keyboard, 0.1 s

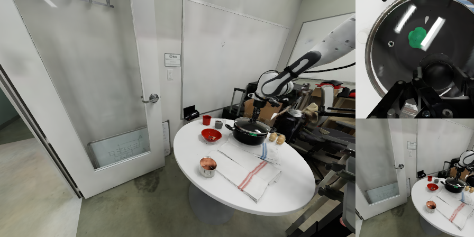R 584 401 773, 0 100 -1, -46 -1 -89, 46. Camera 577, 0 45 89, 100 -1 0

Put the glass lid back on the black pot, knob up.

> f3 x41
